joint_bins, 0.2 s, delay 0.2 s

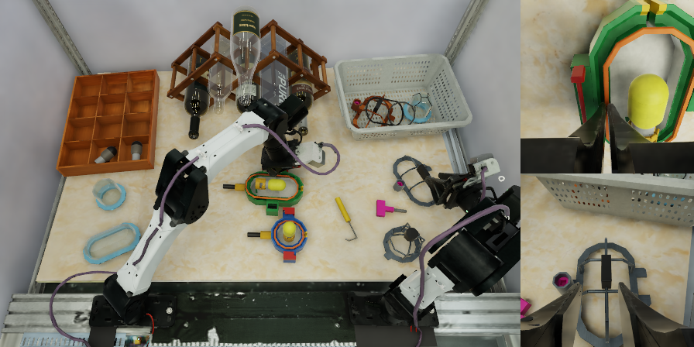R joints -52 89 28 31 -72 -24, 305 -445 97, 92 36 -17, 35 -93 -8, 34. L joints -43 144 134 -73 12 51, 355 -40 43, -6 -25 -97, -100 9 4, 3. Camera -153 -37 957, 48 4 -87, 0 -100 -4

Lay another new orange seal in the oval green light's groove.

128 128 128 128 128 128 95 128 128 128 128 128 128 0
